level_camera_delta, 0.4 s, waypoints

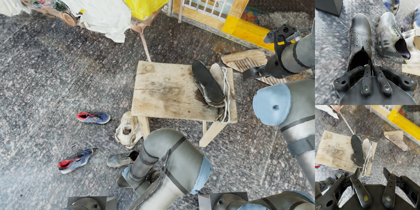R 348 551 339, -5 96 29, 98 0 17, 77. L -69 1236 51, -43 88 22, -13 -30 95, 7. Camera 1292, 1 92 39, 100 -1 0

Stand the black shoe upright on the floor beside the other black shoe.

R500500500500500500501 L499504499500500500493
